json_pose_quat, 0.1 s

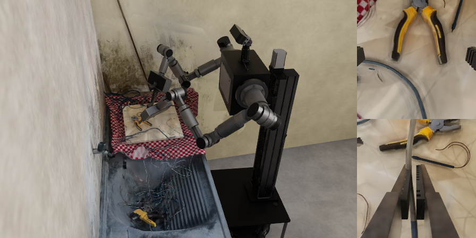R 471 -170 138, 35 23 -91, 54 -84 -1, 5. L 505 -55 105, 39 -51 -77, -80 -60 0, 92. Camera 497 1559 1202, -9 -82 -56, -99 10 0
{"right": {"position": [0.471, -0.170, 0.138], "rotation": [0.064, -0.937, -0.276, -0.205], "gripper": 0.005}, "left": {"position": [0.505, -0.055, 0.105], "rotation": [0.151, 0.841, -0.419, 0.307], "gripper": 0.092}}

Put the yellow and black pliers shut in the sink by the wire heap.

{"right": {"gripper": 0.000}}
